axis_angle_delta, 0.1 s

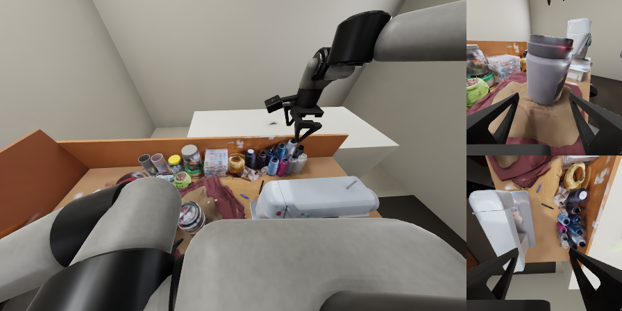R 420 -141 402, 0 0 -100, 100 0 0, 89. L 207 274 117, 58 -82 -4, -82 -58 0, 89. Base. Camera 63 62 653, 70 -1 -72, -1 -100 0

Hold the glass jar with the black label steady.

right position: 0.0 0.0 0.0; rotation: -0.14 0.54 -0.83 0.1
left position: 0.8 -0.1 0.3; rotation: 0.18 -0.94 -0.27 3.3; gripper: 9.0
base: 0.0 0.0 0.0
